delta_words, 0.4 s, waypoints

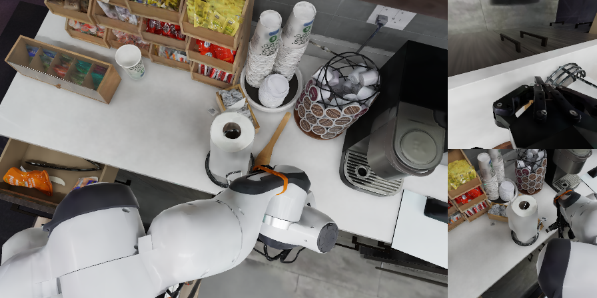R 106 952 112, -35 87 36, -84 -46 29, 2. Camera 1177, 0 96 27, 100 0 0

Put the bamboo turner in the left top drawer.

R right 30 up 10 away 93 tipnear 1 tipleft 1 close 1
